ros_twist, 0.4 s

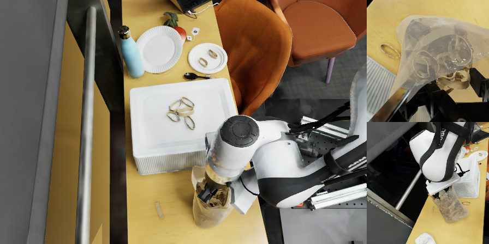R 579 158 189, 6 10 -99, 58 81 11, 50. Camera 656 355 1009, 2 -45 -89, -100 -4 0

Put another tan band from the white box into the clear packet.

twist: {linear: {x: 0.001, y: 0.001, z: 0.001}, angular: {x: 0.00, y: 0.00, z: 0.00}}
gripper: {position: 0.010}
